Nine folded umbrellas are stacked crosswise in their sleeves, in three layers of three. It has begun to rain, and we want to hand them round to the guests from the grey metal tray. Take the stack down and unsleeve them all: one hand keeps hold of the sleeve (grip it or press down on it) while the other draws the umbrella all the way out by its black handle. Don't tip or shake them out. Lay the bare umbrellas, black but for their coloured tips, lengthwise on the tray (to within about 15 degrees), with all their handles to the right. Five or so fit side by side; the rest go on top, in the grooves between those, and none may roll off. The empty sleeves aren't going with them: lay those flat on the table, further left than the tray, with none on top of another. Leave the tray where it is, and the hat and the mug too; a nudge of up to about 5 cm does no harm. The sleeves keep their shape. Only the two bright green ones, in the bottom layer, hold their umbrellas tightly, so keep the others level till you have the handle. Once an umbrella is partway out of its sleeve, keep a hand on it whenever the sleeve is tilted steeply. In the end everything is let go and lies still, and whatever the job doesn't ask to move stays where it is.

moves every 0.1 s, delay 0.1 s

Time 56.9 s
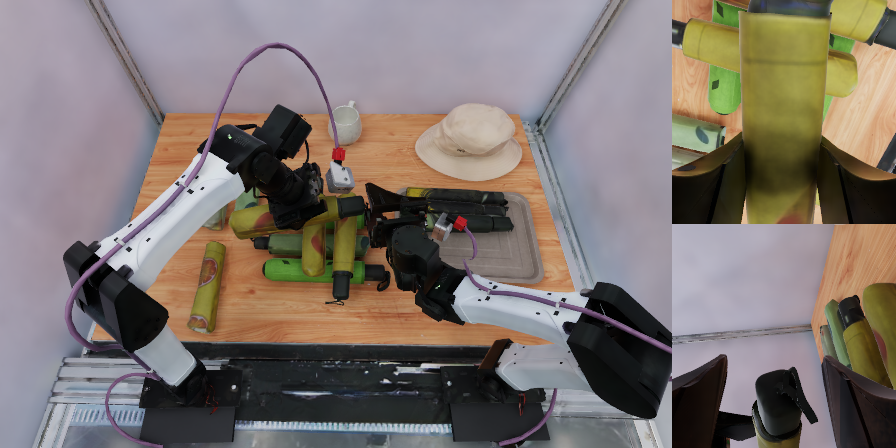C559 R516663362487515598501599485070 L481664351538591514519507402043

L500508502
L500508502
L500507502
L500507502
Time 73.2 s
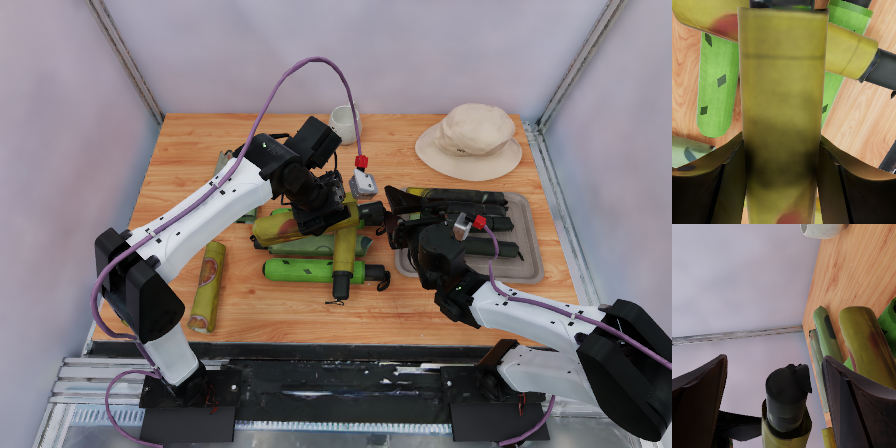C559 R526667363485517597503598483070 L491669351536592513521506402043

L502500503
L501501502
L501502502
L501503502
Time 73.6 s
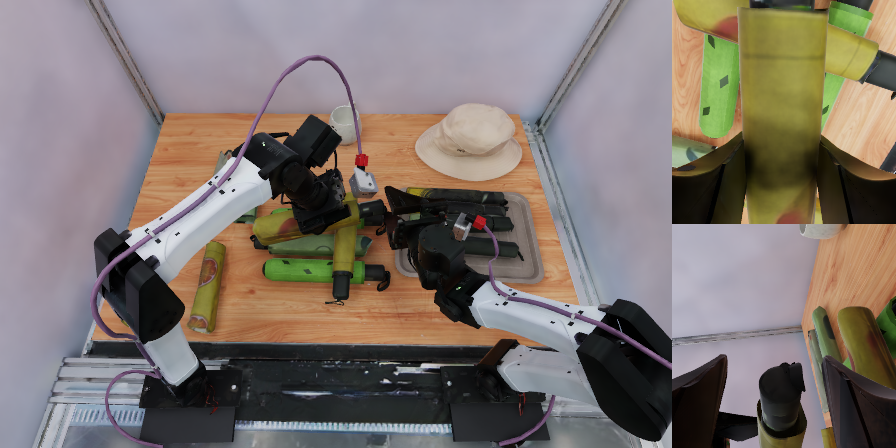C559 R526667363485518597503598483070 L491669352537592514521506403043

L500503502
L500503501
L500503501
L500503501
L500503501
L500503500
L499503500
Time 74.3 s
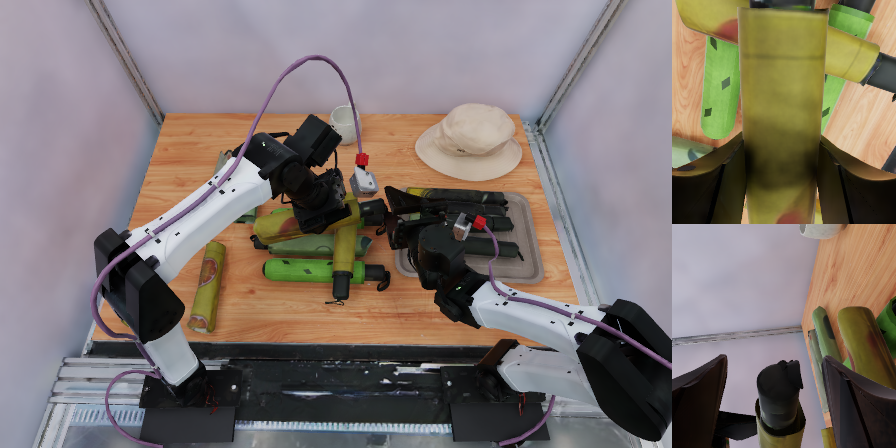C559 R526667363485518597503598483070 L492669352537592514522507403043

L499503500
R493496502501501503494 L499503500
R486493504503503505494 L499503500
R478495504502502505488 L499503500
R475497503502502504492 L499503500
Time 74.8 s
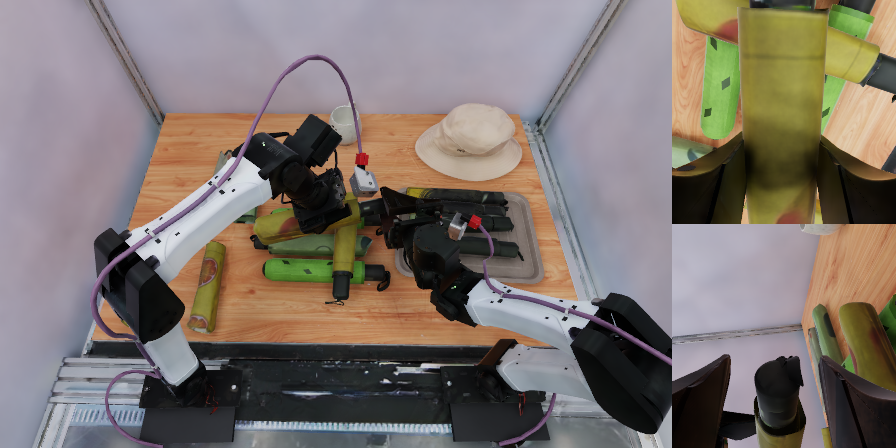C559 R521668364484518597502598482063 L492669352537592514522506403043

R481499501501502502494 L499503500
R486501499500502501500 L499503500
R495500499500501500500 L499503500
R500499499 L499503500
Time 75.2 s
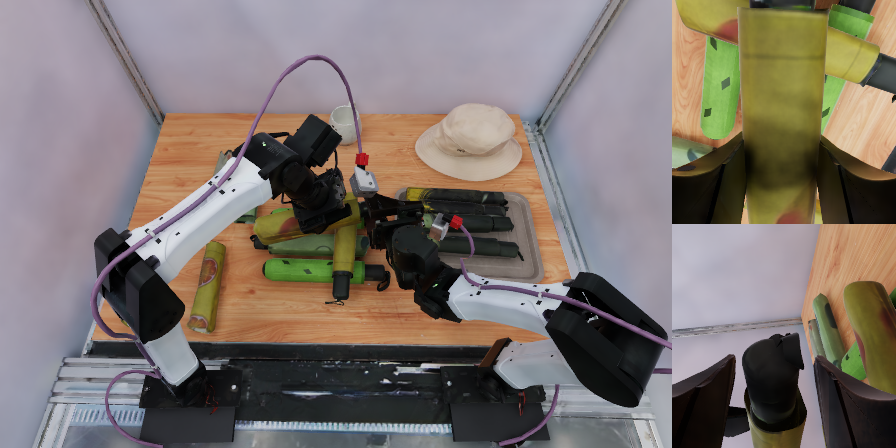C559 R514668363483518597503598482057 L492669352537592514522506403043

R503499500500501500460 L499502499
R503500500500501500460
R503500500500500500464
R503500500500500500477
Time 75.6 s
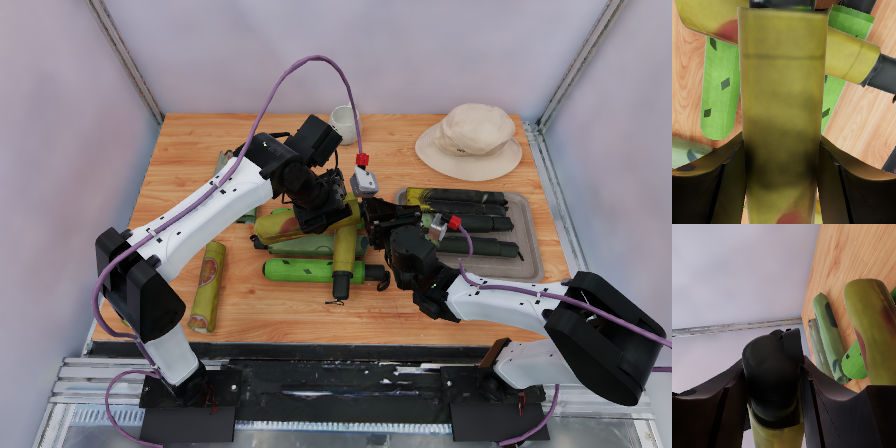C559 R515668363483518597503598482034 L492669352537592514522506403043

R502500500500500500477
R502499500500500500477
R504500500500498499490 L496499499500502499490
R507500499500495499490 L492497499501504498490
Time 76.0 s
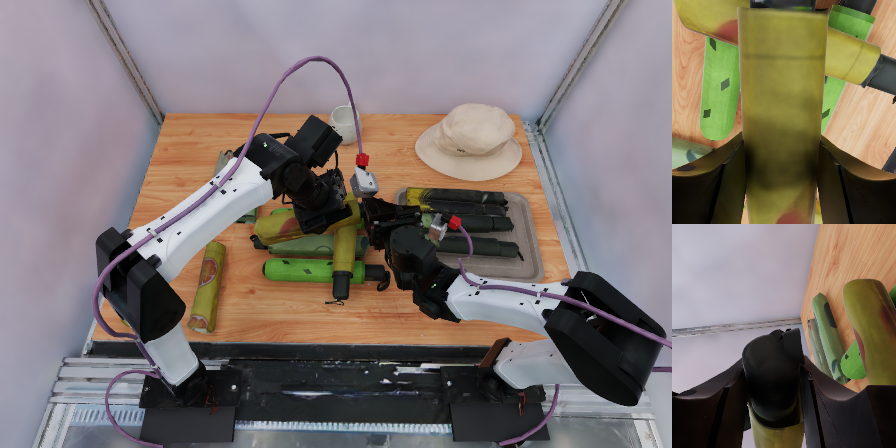C559 R515669363483518597503598482034 L492669352537592514522506403043

R517502501500493498490 L479497495501505498490
R527504502499491498490 L467495490502506498490
R542502506500492499490 L443493479500505500490
R549499508500492500490 L429491471498505502490
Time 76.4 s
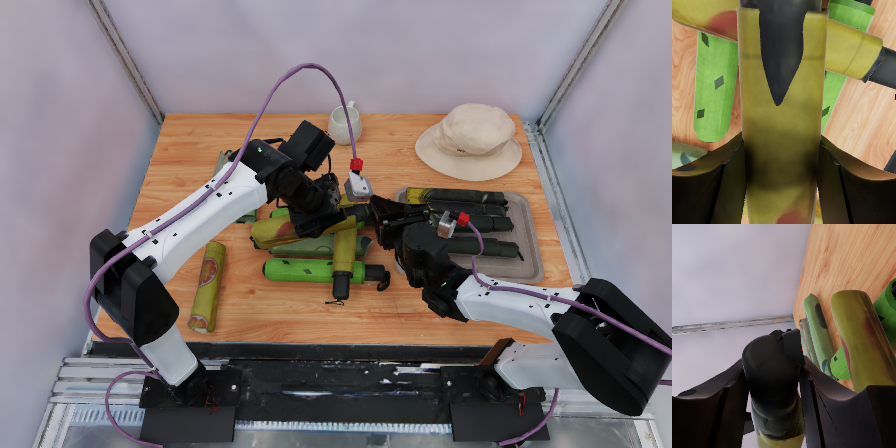C559 R523671365480521596506598480034 L485672351539591513521505402043

R553501508500492500490 L427491470498504502490
R553504508499493499490 L430493471498504501490
R551516501493495497490 L437498481500497499490
R547524493488496497490 L443502490502490498490
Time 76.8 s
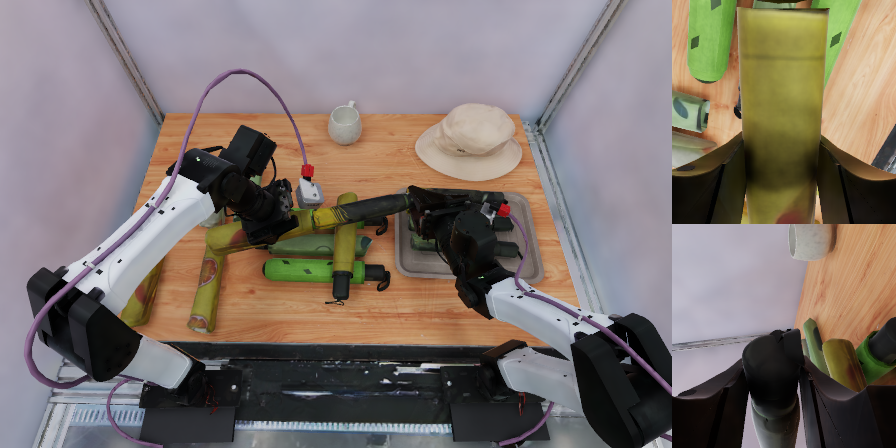C559 R545672370484524596507597477034 L462670346537592516524507403044

R541527479483496499490 L441512496502475498490
R539530469480497500490 L438519500501462498490
R541532460477499500490 L433526502501452497490
R544535454474500500490 L428529505501445496490
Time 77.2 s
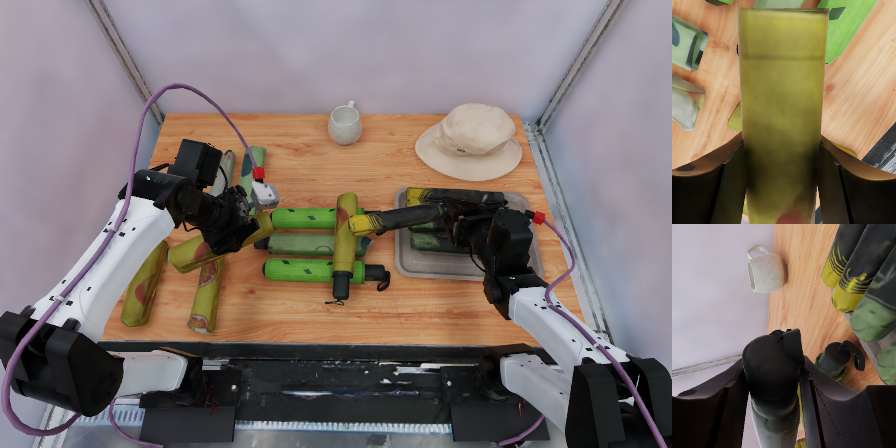C559 R563680364490540591508591460034 L443676345531591526554506416044

R549538454472502500490 L427533505501443495490
R552538456471504501490 L426534504502443494490
R552534465475505501490 L431537504502448494490
R552527473480505501490 L435538503503452495490
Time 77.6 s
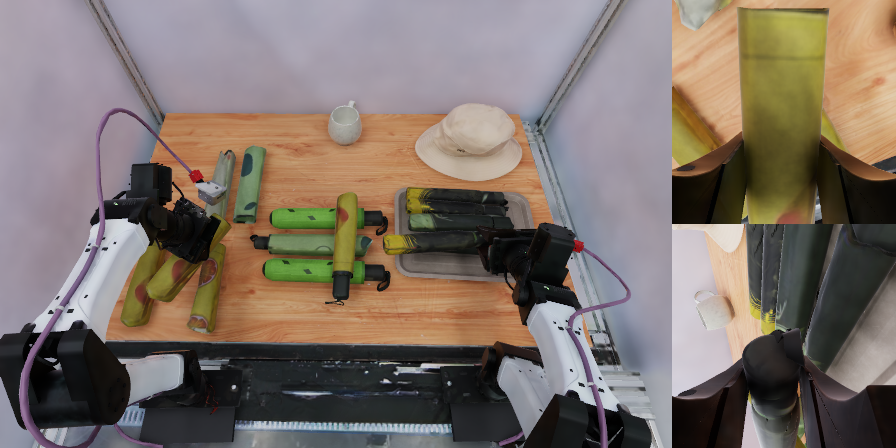C559 R584692350503565576501576435034 L420688345515592537591501459044

R540526482486503501490 L450538502502462496490
R530526488490501502490 L461540500500470497490
R512515495496498503490 L478530498498482497490
R502506500500497504490 L488519496498490498490
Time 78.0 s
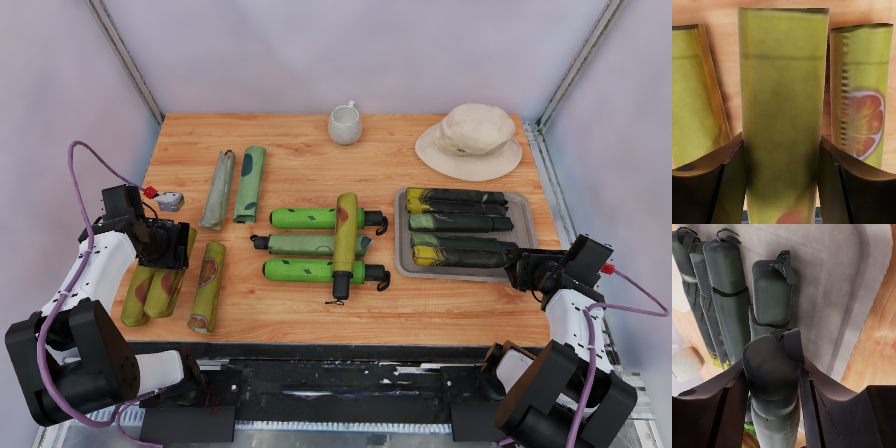C559 R597702343509578562495563422034 L407701344505592539600497492044

R497496505503497503490 L494507498499495499490
R496493506505497503490 L497503499
R495493507505497504490 L498503498
R495493507505497504490 L498503497
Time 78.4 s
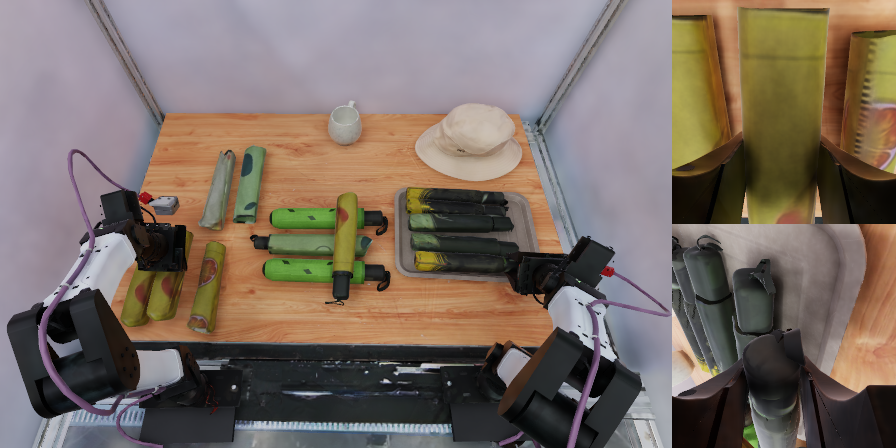C559 R597703342509578562495562422034 L406702345505592540600497495044

R495493507505498504490 L498503497
R496493506504498504490 L498503496
R496493506504498503490 L498503496
R497494505503499503490 L499503497
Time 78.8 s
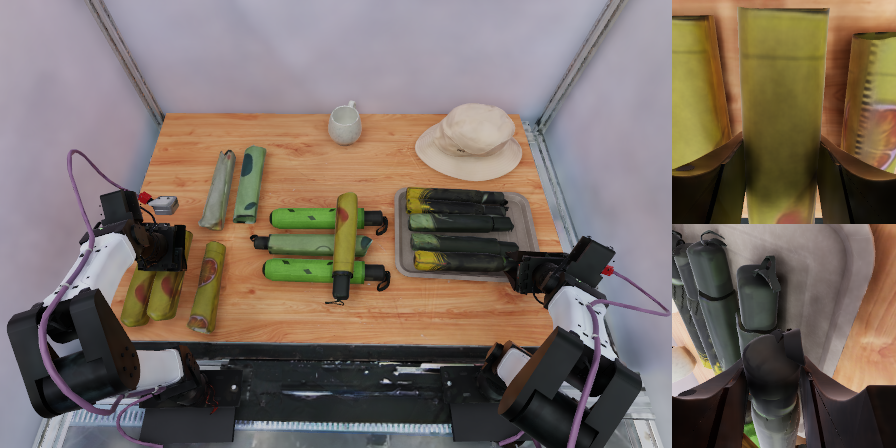C559 R596702343506577564495564423034 L405702344504592540600497496044

R498495504 L500503497
R500496503 L501502498
R501497502
R502498501
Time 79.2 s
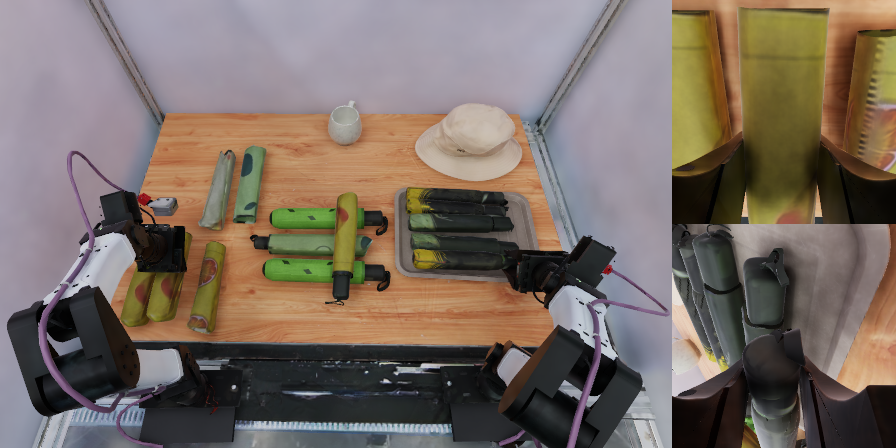C559 R596701344505576565495565424034 L405702344504592539600497497044

hold
hold
hold
hold
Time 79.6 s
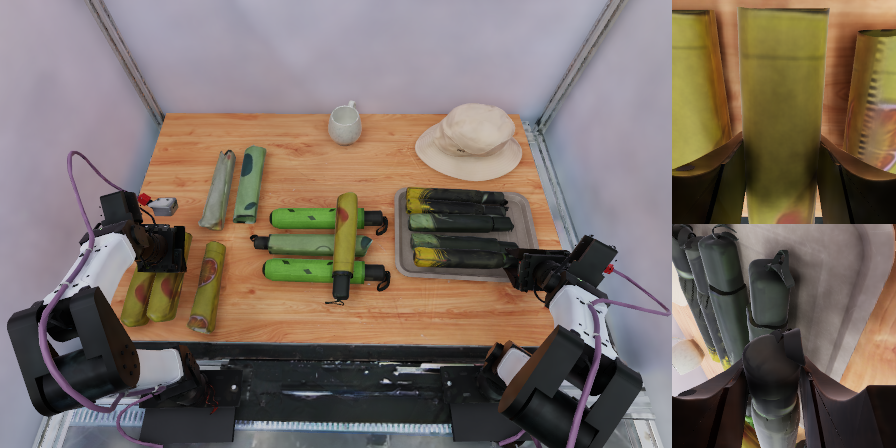C559 R596701344505576565495565425034 L405702344504592539600497497044

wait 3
R503504503502500498490 L498504504502500501490
R506506507504500496490 L497508508504500502490
R505517507504500496490 L496519509504500502490
R503528504503500497490 L496526510504500502490
R498533496500500499490 L497524508503500501490
R495531493498500501490 L498518506503501501490
